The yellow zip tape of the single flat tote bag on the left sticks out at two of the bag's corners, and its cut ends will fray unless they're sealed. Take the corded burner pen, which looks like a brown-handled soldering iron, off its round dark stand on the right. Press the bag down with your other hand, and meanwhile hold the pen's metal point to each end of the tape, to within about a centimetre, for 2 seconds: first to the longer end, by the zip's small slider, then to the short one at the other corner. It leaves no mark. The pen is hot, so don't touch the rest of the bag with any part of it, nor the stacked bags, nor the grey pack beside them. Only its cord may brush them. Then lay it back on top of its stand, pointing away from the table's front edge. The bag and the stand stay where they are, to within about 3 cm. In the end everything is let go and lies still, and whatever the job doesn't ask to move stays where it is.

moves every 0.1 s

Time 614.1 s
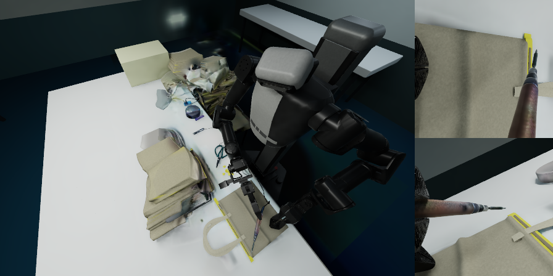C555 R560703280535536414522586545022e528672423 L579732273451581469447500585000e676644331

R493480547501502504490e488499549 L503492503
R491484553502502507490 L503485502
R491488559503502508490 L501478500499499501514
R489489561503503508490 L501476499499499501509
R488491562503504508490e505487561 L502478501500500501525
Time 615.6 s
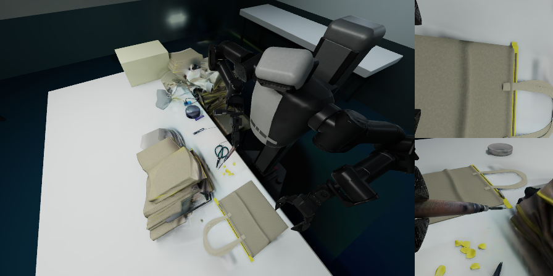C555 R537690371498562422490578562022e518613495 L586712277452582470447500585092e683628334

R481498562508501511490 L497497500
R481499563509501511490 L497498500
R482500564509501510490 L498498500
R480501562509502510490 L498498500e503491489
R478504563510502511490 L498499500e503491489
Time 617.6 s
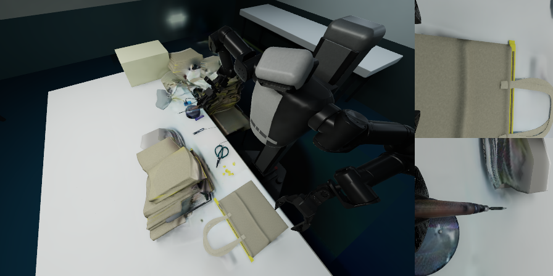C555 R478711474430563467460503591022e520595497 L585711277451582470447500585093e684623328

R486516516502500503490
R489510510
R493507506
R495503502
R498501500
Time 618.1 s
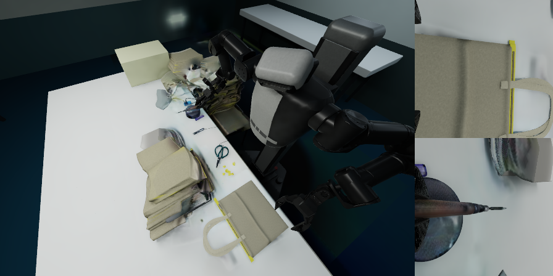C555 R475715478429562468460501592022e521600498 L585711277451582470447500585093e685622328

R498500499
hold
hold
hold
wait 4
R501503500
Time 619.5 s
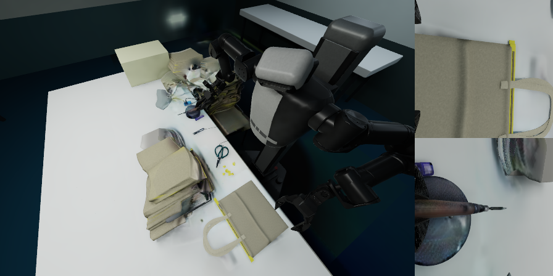C555 R475720478429562468459500591022e521605499 L585711277451582470447500585093e685622328

R499504500
R500504500
hold
hold
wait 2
R500500501500500500527
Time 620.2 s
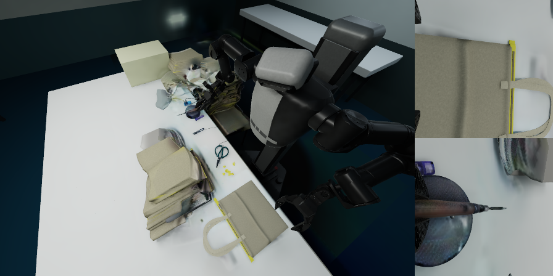C555 R475722478429562468459500591022e521606499 L585711277451582470447500585093e685622328

R500500500500500500527
R500500500500500499524
R500500500500500499510
hold
hold
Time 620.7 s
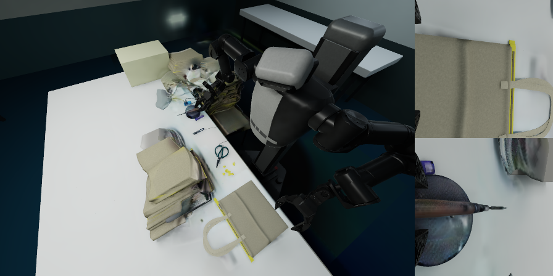C555 R475722478429563468459500591047e521606499 L585711277451582470447500585093e685622328

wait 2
R501496500
R502493500
R506485503500500500506
R510479505500500500506
R517473509501500500520
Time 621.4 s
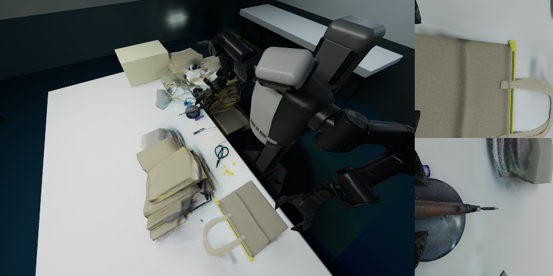C555 R477714479428562468459500591054e521600498 L585711277451582470447500585093e685622328

R523470511501500500518
R526472513501501499530
R526475513500501498522
R520483510500500499521
R514490507501500499512
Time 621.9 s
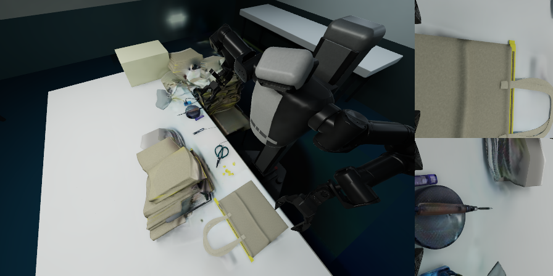C555 R487701484428562468459500591088e520593497 L585711277451582470447500585093e685622328

R507496504501500499506e505494502
R503499502e504496502
hold
hold
hold
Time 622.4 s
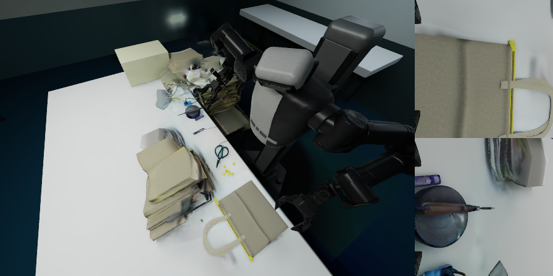C555 R488701484429563468459500591092e521592498 L585711277451582470447500585093e685622328

hold
hold
hold
hold
hold
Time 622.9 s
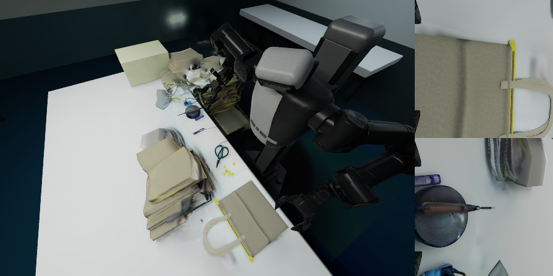C555 R488701484429563468459500591092e521592498 L585711277451582470447500585093e685622328

hold
hold
hold
hold
hold
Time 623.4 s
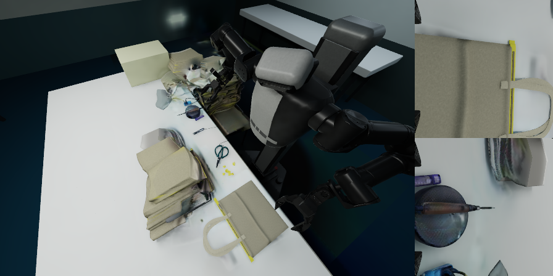C555 R488701484429563468459500591092e521592498 L585711277451582470447500585093e685622328

done
